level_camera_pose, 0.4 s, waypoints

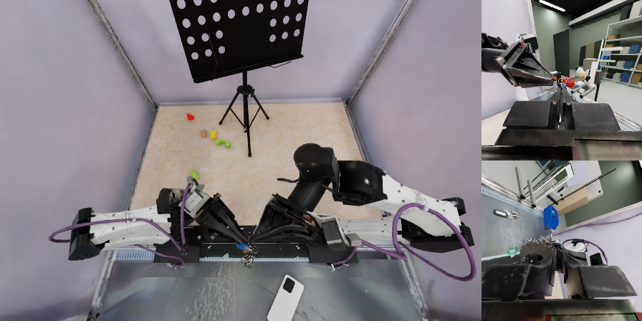R 30 446 60, -59 14 -79, -47 -86 20, 14. L -13 469 55, 68 -44 -58, -64 3 -77, 2. Camera 860, -3 87 48, 100 4 0
R507611265441514421453414520014 L497617264568456442436503423002

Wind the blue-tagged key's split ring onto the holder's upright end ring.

R508611265440514421454414520013 L497617264569456443438503422000
